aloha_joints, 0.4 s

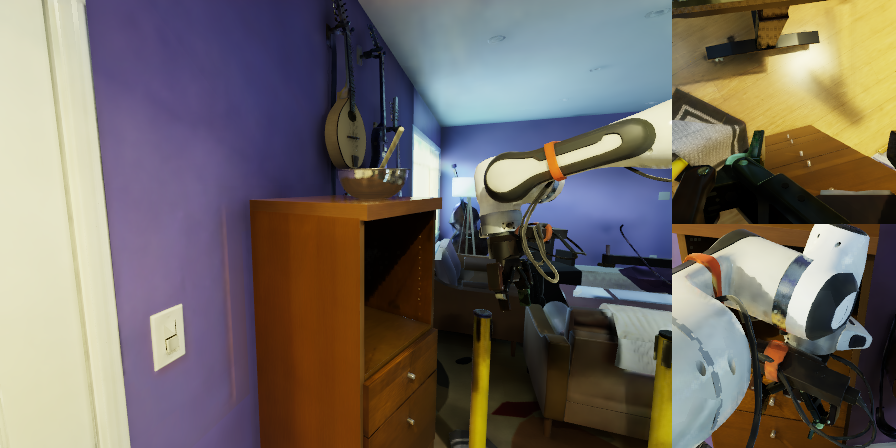R joints -5 -24 -9 -132 2 92 -3, 340 -71 358, -25 16 -96, 17 98 12, 87. Camera 129 704 642, 70 -70 -12, -71 -70 -2
[-0.090, -0.427, -0.156, -2.305, 0.028, 1.603, -0.059, 1.00]

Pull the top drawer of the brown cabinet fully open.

[-0.088, -0.325, -0.286, -2.332, 0.218, 1.791, -0.250, 0.90]
